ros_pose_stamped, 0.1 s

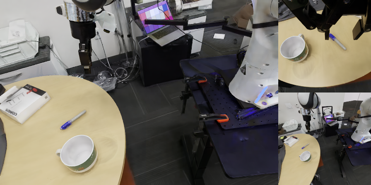R 595 -79 282, 17 12 -98, 7 -99 -11, 51. Camera 421 454 645, 1 -71 -70, -99 9 -11
pose: {position: {x: 0.5952, y: -0.0789, z: 0.2818}, orientation: {x: -0.994, y: -0.027, z: -0.087, w: 0.060}}
gripper: {position: 0.0505}

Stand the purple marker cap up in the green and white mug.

pose: {position: {x: 0.6465, y: -0.0766, z: 0.2496}, orientation: {x: -0.992, y: -0.080, z: -0.083, w: 0.055}}
gripper: {position: 0.0497}
